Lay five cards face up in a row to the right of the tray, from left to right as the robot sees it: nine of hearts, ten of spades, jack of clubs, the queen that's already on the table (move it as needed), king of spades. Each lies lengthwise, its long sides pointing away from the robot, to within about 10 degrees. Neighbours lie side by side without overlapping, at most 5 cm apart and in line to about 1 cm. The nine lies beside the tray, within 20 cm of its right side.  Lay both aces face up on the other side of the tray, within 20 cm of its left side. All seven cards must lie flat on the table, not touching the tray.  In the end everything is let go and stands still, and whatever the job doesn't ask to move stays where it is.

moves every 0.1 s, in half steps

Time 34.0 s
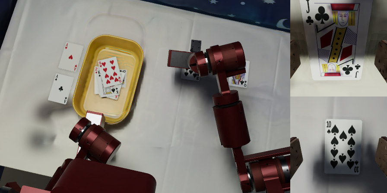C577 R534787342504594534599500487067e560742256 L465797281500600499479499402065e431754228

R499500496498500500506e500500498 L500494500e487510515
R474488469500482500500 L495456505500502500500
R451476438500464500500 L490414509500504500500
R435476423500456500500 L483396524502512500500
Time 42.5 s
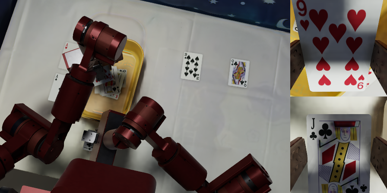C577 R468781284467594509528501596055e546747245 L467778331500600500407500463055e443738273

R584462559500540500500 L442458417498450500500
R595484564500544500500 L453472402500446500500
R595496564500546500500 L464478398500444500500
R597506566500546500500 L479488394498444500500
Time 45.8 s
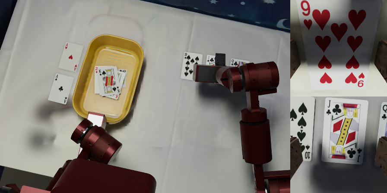C577 R550790332501594534600501496067e572751246 L465801281500600499479499402065e430754226

R446472410500462500506
R433480409500458500500
R428482412500458500500e484522459
R421486418498458500500e477518464 L500484500
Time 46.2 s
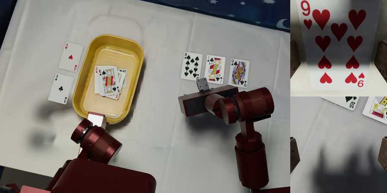C577 R536785313491594533596500527070e571756237 L465800281500600499479499402065e430754226

R416488423498458500500 L500466500
R455492457500478500500e491506488 L500478502e496506517
R489498490e499502496 L500496502e487510515
R461496472500480500500 L493452506502504500500
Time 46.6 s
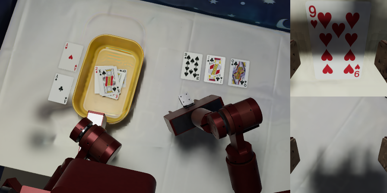C577 R526784304485594530590500543070e568758234 L465795281500600499478499402065e431754231

R423490444500462500500 L490402511502508500500
R407490437500458500500 L485398534504524501506
R402492441500456500500 L478402556510540500506
R399492446500456502500 L483436578513554501500
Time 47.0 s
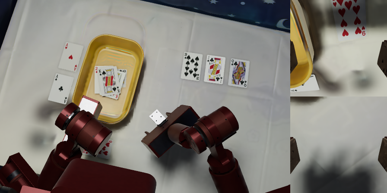C577 R506782292476594524572500569070e562757234 L461775290500600504455503411070e435753245

R398494450500456502500 L492468590515564503500
R395496457500456500500e467482524 L503490594515566505500e507488546
R395498463500458500500e465476533 L513504589514566507500e506490534
R389502473500458500500 L525512589514566507500
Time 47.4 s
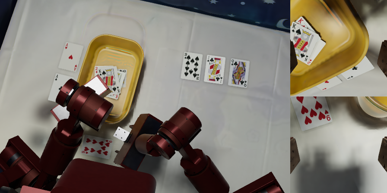C577 R484782283470594515546501589070e554754237 L463774309501599514416509446070e437750255

R386506477500460500500 L533516587514564509500
R404518492500468502500 L538520575512554509500
R416530501500474502500 L546522565512546509500e515486513
R451532503502486500500e483484516 L536520539508530506500e518488498
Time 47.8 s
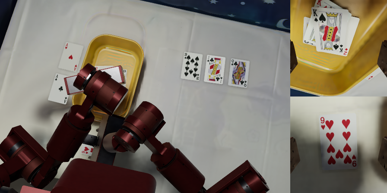C577 R464787281467594508525501597070e544749241 L471778324502597522402506482070e438748260

R480524503e502494510 L523516517502514501500
R495514503 L510510506502506501500
R499504502
hold
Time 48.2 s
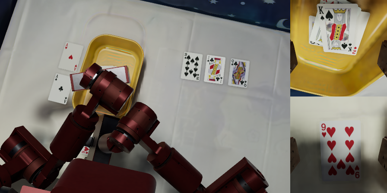C577 R463790281467594508523500597070e544748242 L473780325502597524401505487070e439748260

hold
hold
R500514502500496500500 L501502512498500500500
R501528504498494500500 L500504525496500499500
R501532504 L500522535484500500500
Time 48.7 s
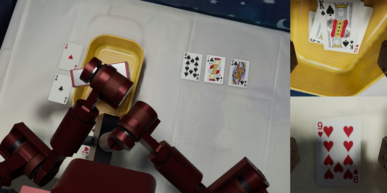C577 R463793282466594507521500598070e545748242 L473782328502598520401505487070e439746263

R500532502 L501540539472500502500e525458554
R502524500 L502550526472498502500
R502516500 L503556512476500502500
R500510500 L501544504485500499500
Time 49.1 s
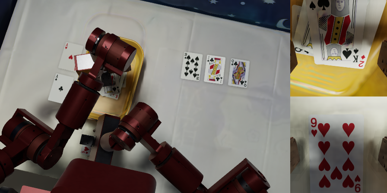C577 R463798282466594507521501598070e545749241 L473792333500600501401501486070e442740272

R500508500 L500528502
R500504500 L500520500
L500514498
L500510500
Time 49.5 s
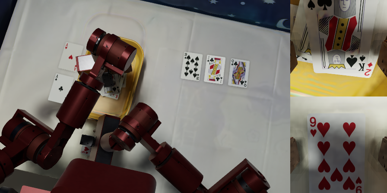C577 R463798282466594507521501598070e545750240 L474796333501600500401501486070e442740272

L500508500
L500504500
hold
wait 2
R500508500 L498506500
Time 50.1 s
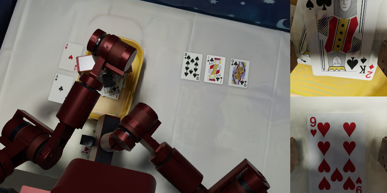C577 R463799282466594507521501598070e545750240 L474797333501600500401501486070e442740272

R500516500 L498512500
R500512500 L500510500
R500508498 L500506500
R500506500500500500480 L500504500498500500480
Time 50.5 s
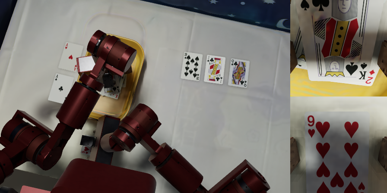C577 R462801282466594507521501598064e546750240 L474799333501600500401501486064e442740271

R500500500500500500480 L500502500498500500480
R502502500500500500492 L500500500500500500493
R500502500500500500495 L500500500500500500495
R500500500500500500495 L502500500500500500495
R502500500500500500495 L500500500500500500495
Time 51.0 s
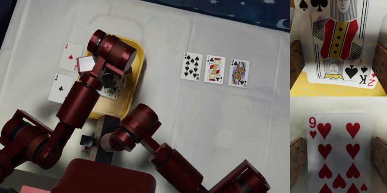C577 R462801282465594507521500598055e546750240 L474799333501600499401501486056e442740272

R500488500500500500505 L500488500500500500505
R500476500 L500474500
R500464500 L500462500
R500456500 L500456500
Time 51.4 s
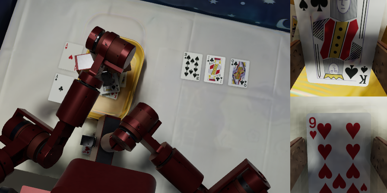C577 R463796282467594506521501598055e546749241 L473793333501600500401501485056e442739272

R500472500 L502474500
R500492500 L502494501
hold
hold
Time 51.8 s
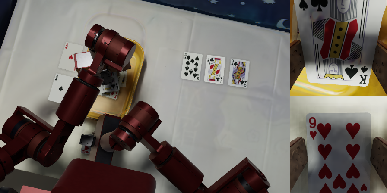C577 R463794282466594507521501598055e545749242 L473791333501600500401501486056e443739273

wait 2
R502484500
R504470499
R530450503500510500500
R555436506500520500500
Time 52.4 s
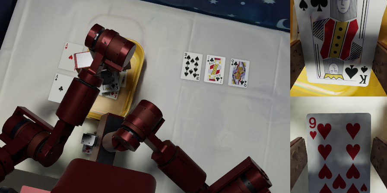C577 R467785281466594508526501597055e547749243 L473791333501600500401501486056e443739273

R581452522500534500500
R595470535502544500500
R595484548501548498500
R591496555500550498500
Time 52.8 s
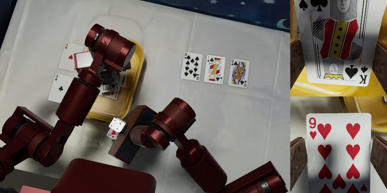C577 R486779290472594519556500583055e555751243 L473791333501600500401501486056e443739273

R587502566500552500500
R582506571500552500500e535502508
R575510573500552500500e526496514
R572510582502554500500
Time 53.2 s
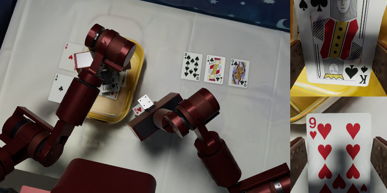C577 R503781305481594528584501554055e561751245 L473791333501600500401501486056e443739273

R563514586500554500500
R556516590500552500500
R549518595502550500500
R541520595500550500500
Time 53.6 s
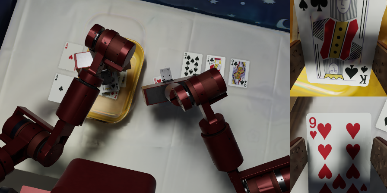C577 R515785325494594533599501516055e560747250 L473791333501600500401501486056e443739273

R528528600500548500500
R518534603502544500500
R505544583502534500500
R495554565500522500500
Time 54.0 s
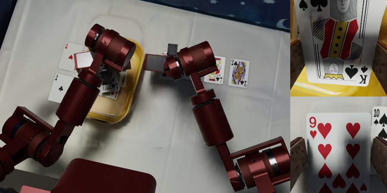C577 R519795344504594534599500487055e553738258 L473791333501600500401501486055e443739273

R492546537500510500500
R495528514
R497516505500502500514
R500504502500502500509
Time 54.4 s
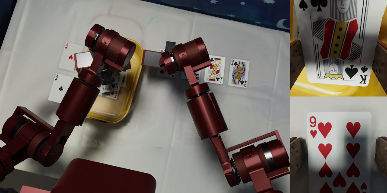C577 R518800347505594533599501483065e550734261 L473791333501600500401501486055e443739273

hold
hold
hold
hold
R500490500 L495484497
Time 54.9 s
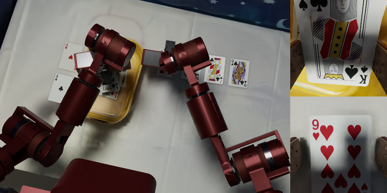C577 R517800347505594534599501483065e550734261 L473791333501600500401501486055e443739273

R500480500 L489470496500498500500
R500460500 L465458475500482500500
R500446500 L443450458500468500500
R500458500 L437458435500456500500
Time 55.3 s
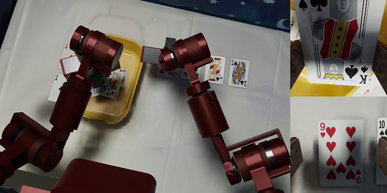C577 R517792347505594534599501483065e551733262 L465781327501600500405501469055e442741269

R500474500 L441464421500446500500
R500488500 L453472412498442499500
R500496500 L463476410498440499500
L476482405498440499500
